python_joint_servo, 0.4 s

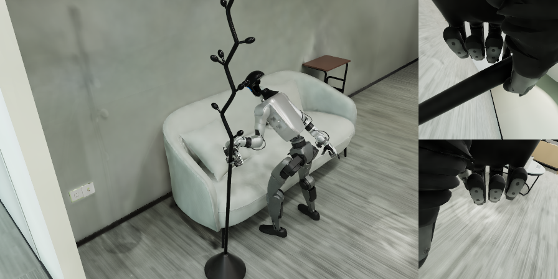R joints 5 -11 -12 88 62 3 0, -364 -214 573, 17 -2 -99, 99 3 17, 91, tips -27 -51 133, -35 -166 122, -3 -86 83, 11 -90 81, 23 -97 75. L joints -39 20 72 -5 -13 47 78, 14 533 845, 23 97 0, -97 23 -2, 10, tips 6 87 131, 7 112 133, 9 90 84, 21 93 81, 32 98 73. Camera -759 1975 1915, 46 -74 -49, -86 -51 -3
right.servo_j([0.087, -0.192, -0.215, 1.541, 1.077, 0.061, 0.001])
right.gripper.move(0.091)
right.move_thumb(-0.027, -0.051, 0.133)
right.move_index(-0.035, -0.166, 0.122)
right.move_middle(-0.003, -0.086, 0.083)
right.move_ring(0.011, -0.090, 0.081)
right.move_little(0.023, -0.097, 0.075)
left.servo_j([-0.675, 0.346, 1.251, -0.081, -0.223, 0.823, 1.359])
left.gripper.move(0.010)
left.move_thumb(0.006, 0.087, 0.131)
left.move_index(0.007, 0.112, 0.133)
left.move_middle(0.009, 0.090, 0.084)
left.move_ring(0.021, 0.093, 0.081)
left.move_little(0.032, 0.098, 0.073)

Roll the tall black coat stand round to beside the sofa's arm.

left.servo_j([-0.617, 0.383, 1.243, -0.024, -0.230, 0.782, 1.272])
left.gripper.move(0.038)
left.move_thumb(0.002, 0.078, 0.136)
left.move_index(0.004, 0.125, 0.137)
